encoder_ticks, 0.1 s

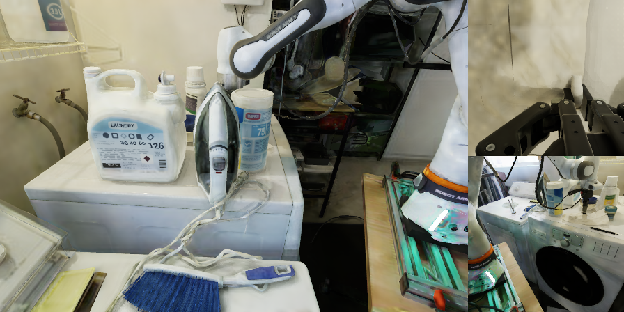R joints -6 26 8 -101 -4 129 54, 657 11 15, 0 0 -100, 79 62 0, 9. Camera 317 717 353, 36 -80 -48, -90 -43 4
1978,2348,2139,893,2003,3514,2668,9

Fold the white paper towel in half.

1974,2328,2141,895,2010,3494,2662,0
